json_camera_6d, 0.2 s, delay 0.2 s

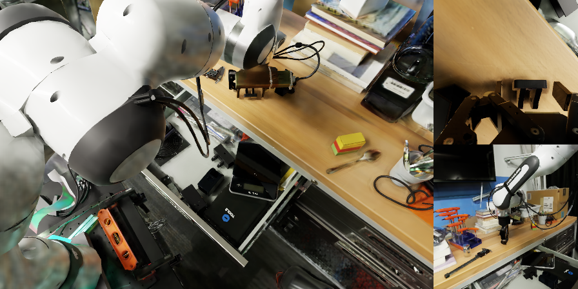R 104 -156 866, 2 47 88, -100 3 0, 72. Camera 1052, -2 -47 -88
{"arm": {"position": [0.104, -0.156, 0.866], "rotation": [0.024, 0.882, -0.470, -1.000, 0.029, 0.003], "gripper": 0.072}}

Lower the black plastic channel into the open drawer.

{"arm": {"position": [0.103, -0.156, 0.864], "rotation": [0.019, 0.884, -0.468, -1.000, 0.023, 0.002], "gripper": 0.072}}
